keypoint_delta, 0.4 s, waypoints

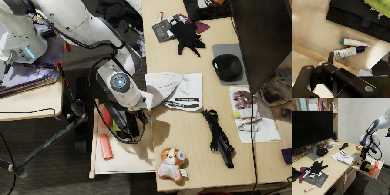R -38 1059 463, 14 99 9, -57 0 82, 88. Camera 1071, 0 89 46, 100 1 0

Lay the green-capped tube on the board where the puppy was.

R496521502500500498514499507
